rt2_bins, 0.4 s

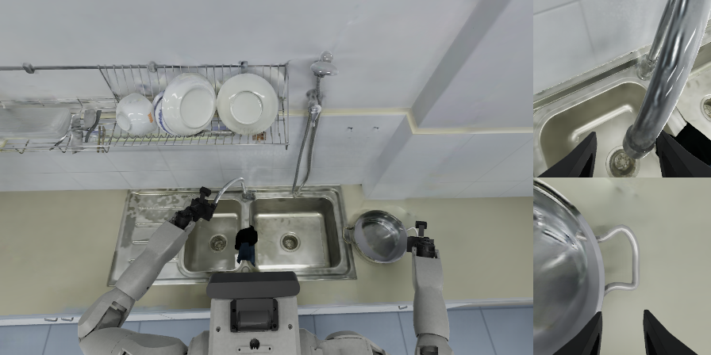R 441 -728 171, 44 -33 -83, -21 -94 26, 32. L 612 202 234, 64 -37 -68, -46 -89 6, 47. Camera 44 -11 1518, 48 -3 -88, -2 -100 2

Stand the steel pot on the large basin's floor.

0 135 121 118 127 128 126 163 116 135 143 128 127 128 91
